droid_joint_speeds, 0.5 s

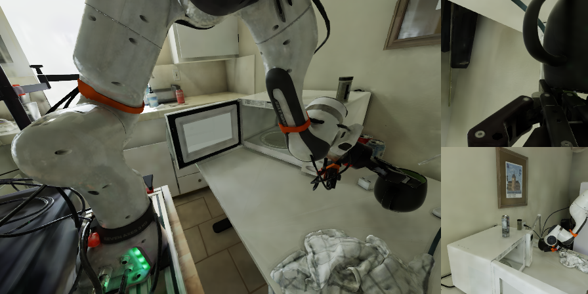R joints -16 33 7 -112 -114 128 133, 681 -258 157, 47 -80 -38, 81 56 -18, 6. Camera 94 -386 469, 36 84 -42, 90 -43 -9

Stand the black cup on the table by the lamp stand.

[0.01, 0.12, 0.00, 0.06, -0.04, -0.03, 0.06, 1.00]
